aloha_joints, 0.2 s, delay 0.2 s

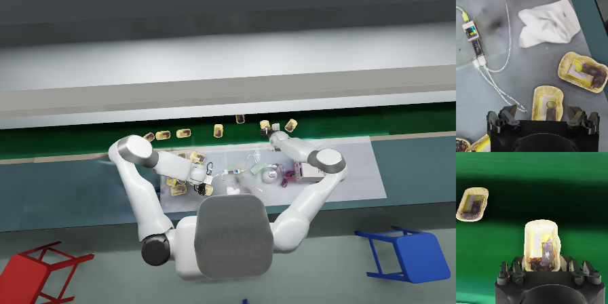R joints 21 42 -98 77 116 -9 18, 641 -313 31, 57 6 -82, 10 -99 0, 58. L joints 134 73 -59 -117 -64 28 7, 280 92 72, -4 -12 -99, -95 32 0, 82. Camera 53 -32 1374, 32 -1 -95, -6 -100 -1
[2.337, 1.278, -1.023, -2.042, -1.112, 0.488, 0.115, 0.92, 0.374, 0.734, -1.703, 1.335, 2.018, -0.155, 0.314, 0.65]

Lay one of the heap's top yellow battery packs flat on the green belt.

[2.341, 1.353, -1.001, -2.061, -1.127, 0.503, 0.069, 0.92, 0.339, 0.755, -1.691, 1.309, 2.043, -0.130, 0.336, 0.45]
